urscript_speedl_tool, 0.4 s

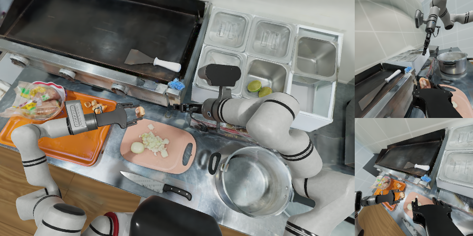R 25 571 260, -44 79 42, 90 38 22, 57. L -146 645 268, 90 29 33, 24 31 -92, 40. Camera 901, 0 93 36, 100 0 0

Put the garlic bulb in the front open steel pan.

speedl(in_tool([-0.007, -0.025, 0.010, 0.05, -0.02, -0.03]), a=5) # right
rq_move(19) # right
speedl(in_tool([0.050, 0.002, 0.036, -0.09, 0.12, 0.14]), a=5) # left
rq_move(116) # left
